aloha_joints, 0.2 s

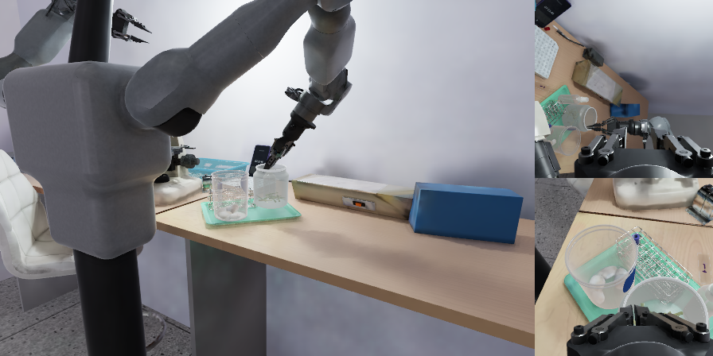R joints 95 40 -141 103 70 5 -67, 381 -200 140, -11 56 -82, 99 15 -3, 5. L joints 115 14 -137 -90 126 34 -87, 369 231 541, 32 -86 -41, 8 -40 91, 32. Camera -453 -680 336, 85 48 -22, 49 -87 0
[2.013, 0.248, -2.387, -1.568, 2.204, 0.601, -1.525, 0.36, 1.657, 0.701, -2.468, 1.793, 1.228, 0.079, -1.161, 0.06]

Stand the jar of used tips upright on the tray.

[2.013, 0.248, -2.387, -1.568, 2.204, 0.601, -1.525, 0.36, 1.617, 0.699, -2.471, 1.803, 1.213, 0.083, -1.120, 0.00]
